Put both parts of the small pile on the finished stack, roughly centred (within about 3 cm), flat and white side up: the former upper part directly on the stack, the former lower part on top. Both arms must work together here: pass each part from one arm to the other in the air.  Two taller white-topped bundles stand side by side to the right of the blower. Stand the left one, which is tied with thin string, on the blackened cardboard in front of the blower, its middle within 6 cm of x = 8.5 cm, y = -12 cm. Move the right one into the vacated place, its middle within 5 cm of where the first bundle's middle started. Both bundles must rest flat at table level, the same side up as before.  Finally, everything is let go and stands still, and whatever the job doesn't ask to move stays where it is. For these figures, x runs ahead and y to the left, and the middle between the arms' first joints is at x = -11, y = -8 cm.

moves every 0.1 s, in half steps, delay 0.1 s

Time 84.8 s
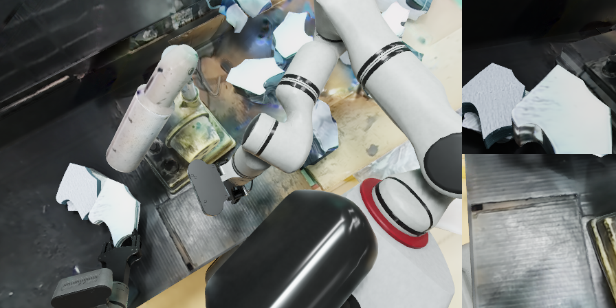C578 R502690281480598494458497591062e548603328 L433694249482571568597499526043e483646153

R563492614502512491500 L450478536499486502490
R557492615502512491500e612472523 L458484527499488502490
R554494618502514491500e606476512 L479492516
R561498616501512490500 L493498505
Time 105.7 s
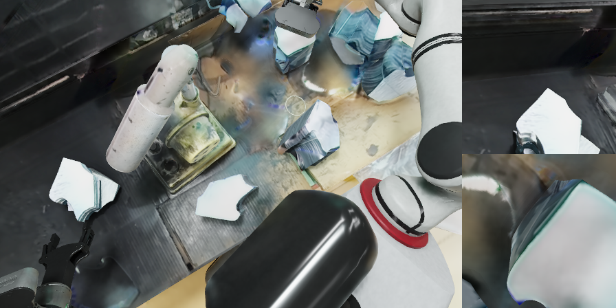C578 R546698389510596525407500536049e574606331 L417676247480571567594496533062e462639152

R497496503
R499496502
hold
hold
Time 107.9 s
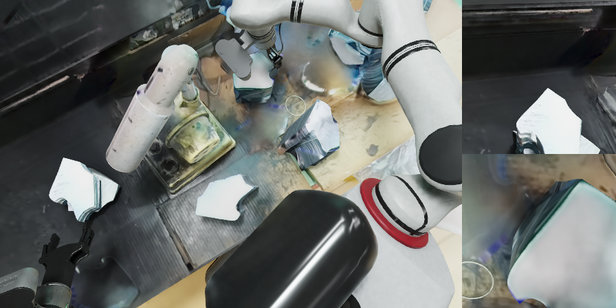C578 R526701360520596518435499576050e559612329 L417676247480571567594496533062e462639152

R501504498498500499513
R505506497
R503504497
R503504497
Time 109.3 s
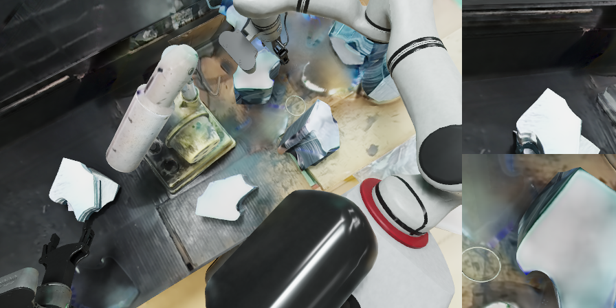C578 R530690362521596517435501576062e562607331 L417676247480571567594496533062e462639152

R519426521
R514442517
R511454515
R506474508
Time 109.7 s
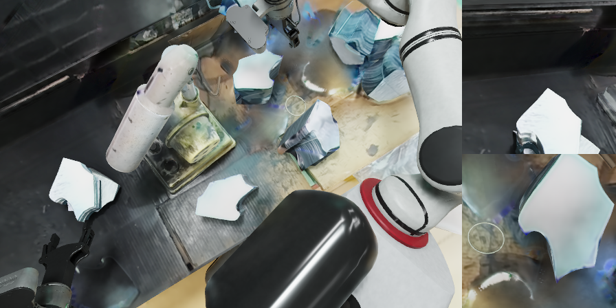C578 R533678365521596518435500576062e565601332 L417676247480571567594496533062e462639152

R502488504
R497496500
hold
hold
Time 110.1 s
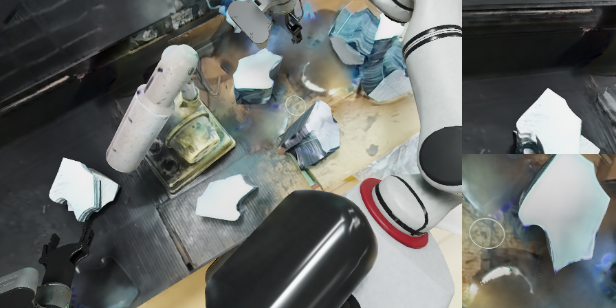C578 R533677366521596518435500576062e565599333 L417676247480571567594496533062e462639152

hold
hold
hold
hold
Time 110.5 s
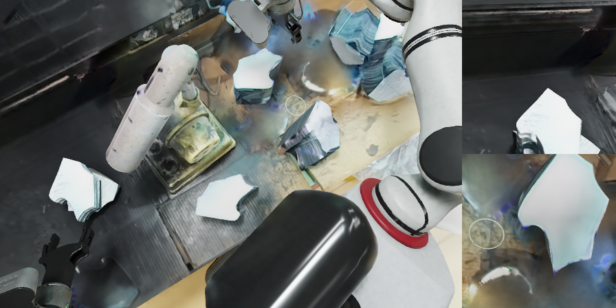C578 R533677366521596518435500576062e565599333 L417676247480571567594496533062e462639152

hold
hold
hold
hold
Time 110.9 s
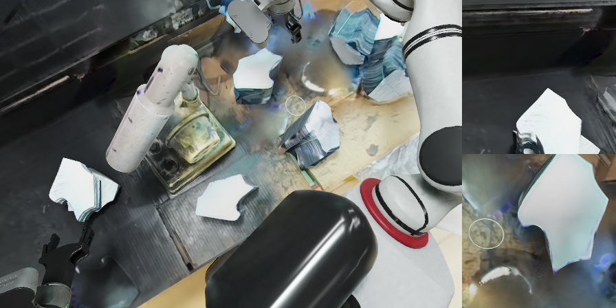C578 R533677366521596518435500576062e565599333 L417676247480571567594496533062e462639152

hold
hold
hold
hold
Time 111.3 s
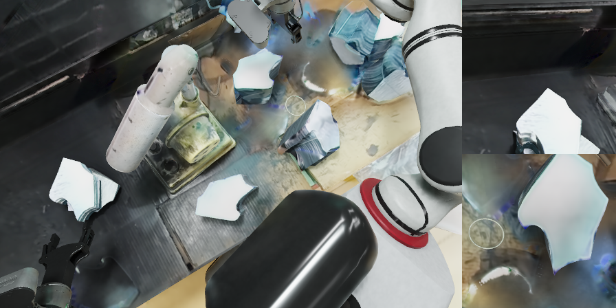C578 R533677366521596518435500576062e565599333 L417676247480571567594496533062e462639152

done
